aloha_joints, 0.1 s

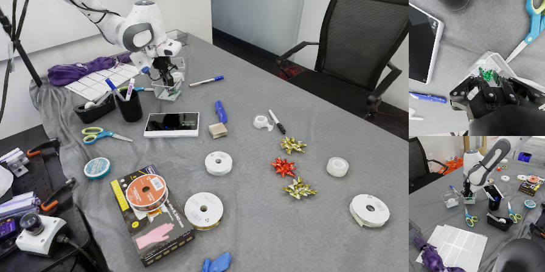R joints 19 44 -5 -101 6 151 19, 664 159 33, 10 2 -100, 17 98 3, 36. Camera 270 -721 611, 39 63 -67, 82 -57 -6
[0.323, 0.775, -0.091, -1.756, 0.100, 2.637, 0.324, 0.40]

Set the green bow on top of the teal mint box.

[0.301, 0.780, -0.071, -1.748, 0.103, 2.637, 0.298, 0.19]
